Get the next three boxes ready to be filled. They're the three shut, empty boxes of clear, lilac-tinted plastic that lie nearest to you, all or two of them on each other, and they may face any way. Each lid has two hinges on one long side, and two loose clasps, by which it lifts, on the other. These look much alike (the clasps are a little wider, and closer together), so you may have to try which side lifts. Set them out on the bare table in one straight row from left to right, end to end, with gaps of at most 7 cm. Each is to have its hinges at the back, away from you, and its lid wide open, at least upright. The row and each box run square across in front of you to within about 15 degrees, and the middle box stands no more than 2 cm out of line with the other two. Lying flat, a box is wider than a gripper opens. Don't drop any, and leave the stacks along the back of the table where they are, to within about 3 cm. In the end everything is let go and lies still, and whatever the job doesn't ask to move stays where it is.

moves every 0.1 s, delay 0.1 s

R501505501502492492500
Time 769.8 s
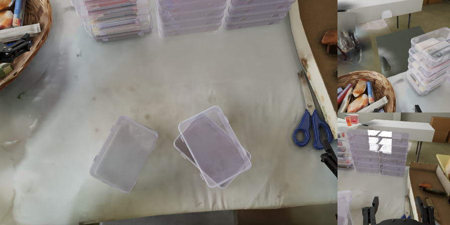C576 R580662282474526593596497528070e574615151 L419665334520559578597501474071e422654208

R501510502504484484500
R504514503505480479500
R504515504505478477500
R505516504505477476500
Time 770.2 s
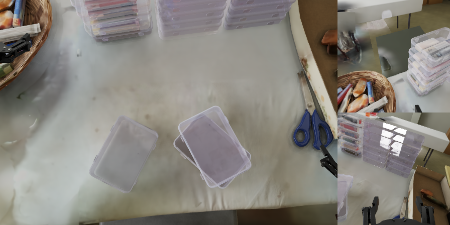C576 R580667282457530585581470551070e583617156 L419665334520559578597501474071e422654208

R505515505505476476500
R504515505506476477500
R503515505507477477500
R498516505508476478500
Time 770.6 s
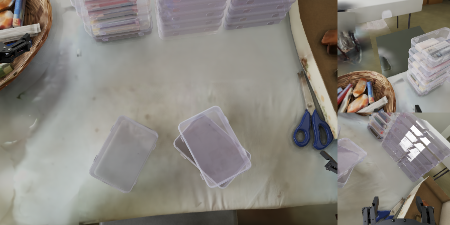C576 R581673283444540573550446568070e594619164 L419665334520559578597501474071e422654208

R493515505509475480500
R486515505510474482500
R481515505511473484500
R474513506513472487500
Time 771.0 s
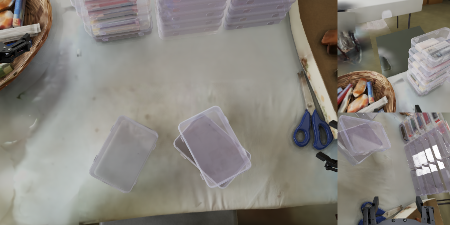C576 R575681283432551553499428569070e602625175 L419665334520559578597501474071e422654208

R471513506514472489500
R468513506514471490500
R467512507515471491500e521500538
R466511508515472491500
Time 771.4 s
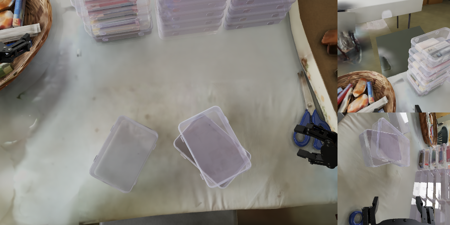C576 R563686285423553535465419546070e606630189 L419665334520559578597501474071e422654208

R466516501514468488500e536477548
R468515499512469489500e524486547
R474511502511475491500
R485504504506487495500
